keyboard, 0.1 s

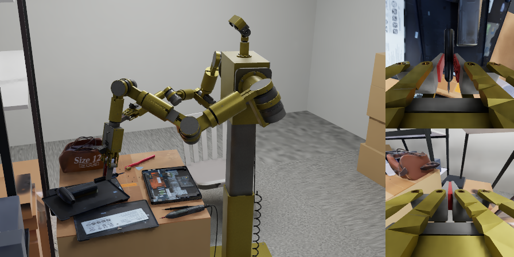R -397 757 2187, -73 31 -61, -65 0 76, 0. L -335 753 1534, -17 98 -12, -57 0 82, 18. Base. Head 0 43. Camera 852, 0 34 94, 100 0 0

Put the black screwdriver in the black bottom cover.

L> a8 f16 s9 q1 l1 x7
